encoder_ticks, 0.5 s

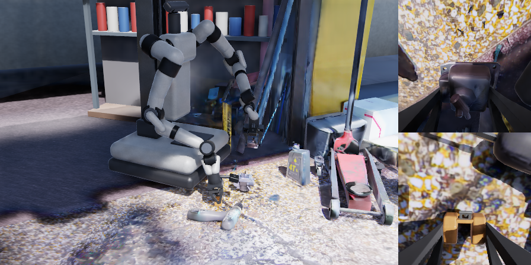R joints 20 22 -12 -97 -9 55 -18, 364 -203 30, 21 8 -97, 38 -93 0, 47. L joints -32 48 -69 -102 1 55 -34, 379 194 172, -1 0 -100, -96 -28 1, 55. Torso joints 95. Base. Camera 963 -1587 901, -42 84 -34, 89 45 0
2271,2298,1917,943,1948,2671,1847,47,1688,2594,1260,887,2065,2677,1666,55,95,0,0,2048

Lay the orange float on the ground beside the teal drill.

2267,2292,1917,957,1944,2662,1847,44,1688,2594,1260,887,2065,2677,1666,48,95,0,0,2048
